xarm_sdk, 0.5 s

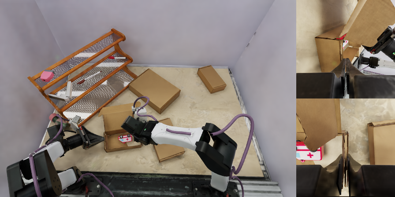R 239 43 43, 55 15 -82, 21 -98 -4, 8. L 206 232 67, 57 -75 -33, 7 -36 93, 0. Camera -89 -3 856, 56 1 -83, 3 -100 0
right.set_servo_cartesian([238.8, 43.0, 42.9, -177.3, -34.7, 10.8])
right.set_gripper_position(78)
left.set_servo_cartesian([205.6, 231.5, 67.3, 109.7, -8.7, 33.8])
left.set_gripper_position(0)

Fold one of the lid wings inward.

right.set_servo_cartesian([239.0, 43.0, 43.1, -177.3, -34.7, 10.8])
right.set_gripper_position(12)
left.set_servo_cartesian([206.5, 224.1, 53.9, 110.0, -10.0, 33.9])
